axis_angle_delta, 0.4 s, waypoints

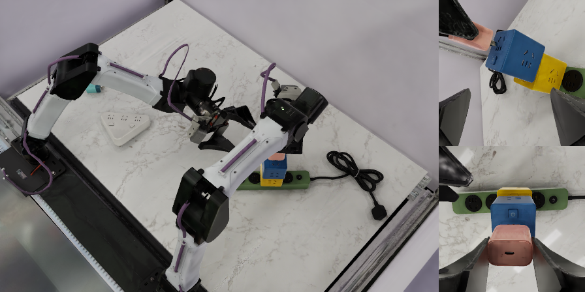R 413 -245 210, 37 41 -83, 69 -72 -5, 44. L 396 -155 162, -4 -98 -18, -56 17 -81, 85. Camera -149 -602 1175, 40 40 -83, 71 -70 0

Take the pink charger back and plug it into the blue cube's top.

right position: 0.2 0.1 0.0; rotation: 0.33 -0.92 0.22 1.4; gripper: 0.0
left position: 0.0 0.0 0.0; rotation: -0.57 0.11 0.82 0.5; gripper: 8.6
